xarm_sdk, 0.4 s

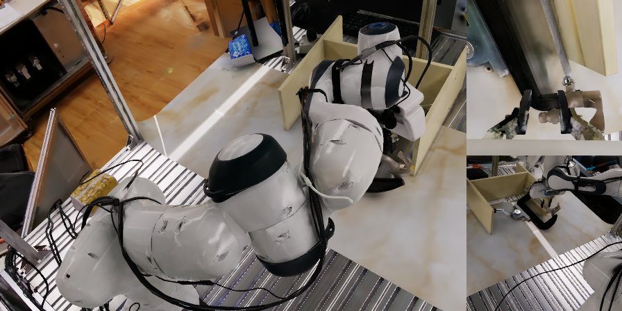R 613 -217 124, -2 -11 -99, -22 -97 11, 34. Camera -80 -531 992, 40 54 -74, 63 -75 -20
arm.set_servo_cartesian([612.7, -216.7, 124.3, 173.6, -0.4, -12.7])
arm.set_gripper_position(360)

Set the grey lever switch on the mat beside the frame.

arm.set_servo_cartesian([662.4, -162.5, 131.4, 177.0, -0.8, -40.4])
arm.set_gripper_position(478)
